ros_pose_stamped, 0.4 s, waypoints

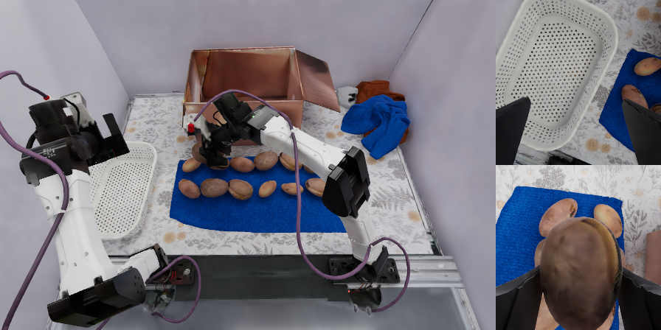R 312 161 191, -2 79 -61, 99 9 8, 63. L 249 410 304, 68 29 -68, 39 -92 0, 92. Camera -126 23 852, 51 2 -86, 0 -100 -2
right_pose: {position: {x: 0.3123, y: 0.1613, z: 0.1906}, orientation: {x: -0.590, y: -0.676, z: -0.323, w: 0.300}}
right_gripper: {position: 0.0632}
left_pose: {position: {x: 0.2491, y: 0.4103, z: 0.3037}, orientation: {x: -0.897, y: -0.182, z: -0.394, w: 0.080}}
left_gripper: {position: 0.0924}

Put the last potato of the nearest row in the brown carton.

right_pose: {position: {x: 0.3530, y: 0.1369, z: 0.2535}, orientation: {x: -0.601, y: -0.625, z: -0.400, w: 0.297}}
right_gripper: {position: 0.0220}
left_pose: {position: {x: 0.2491, y: 0.4103, z: 0.3038}, orientation: {x: -0.897, y: -0.182, z: -0.395, w: 0.079}}
